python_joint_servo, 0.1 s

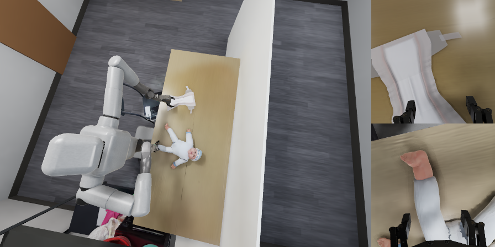R joints 93 5 -117 -110 4 24 60, 220 35 138, 0 0 -100, 18 98 0, 72. L joints -24 100 96 -109 -80 -32 16, 286 491 97, 78 7 -62, 2 -100 -9, 71. Camera 474 131 1166, -3 15 -99, 99 16 0
right.servo_j([1.628, 0.093, -2.049, -1.926, 0.075, 0.415, 1.048])
right.gripper.move(0.072)
left.servo_j([-0.422, 1.740, 1.677, -1.897, -1.395, -0.563, 0.285])
left.gripper.move(0.071)

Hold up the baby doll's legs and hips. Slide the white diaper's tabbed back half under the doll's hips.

left.servo_j([-0.423, 1.730, 1.681, -1.888, -1.417, -0.581, 0.292])
left.gripper.move(0.072)
